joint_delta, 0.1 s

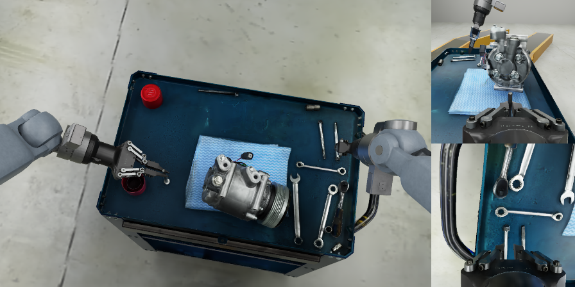R joints -130 -46 67 91 -44 26 -14, 559 -246 35, 32 18 -93, -15 98 14, 16. L joints 153 27 -82 -83 -67 -31 57, 403 163 80, -3 -91 -41, -100 4 0, 7. Camera 129 -8 1160, 32 6 -94, 18 -98 0

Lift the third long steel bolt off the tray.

R499501499498497500502501 L500500500500500500500495
